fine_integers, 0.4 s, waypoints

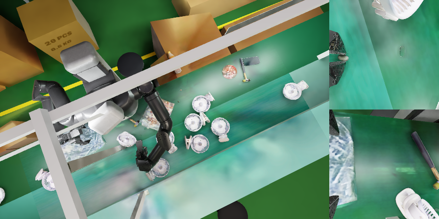R 55 -316 181, 0 35 -94, 100 0 0, 92. L 334 -3 12, -25 8 -97, 31 95 0, 10. Camera 278 221 1441, -12 6 -99, 42 91 0
5527,-31606,18098,-20277,-20322,-3648,9240,33365,-333,1150,-4538,-28435,-583,989

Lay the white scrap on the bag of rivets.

5503,-31601,18088,-20267,-20319,-3649,9240,33902,777,5310,-4372,-28445,-656,0
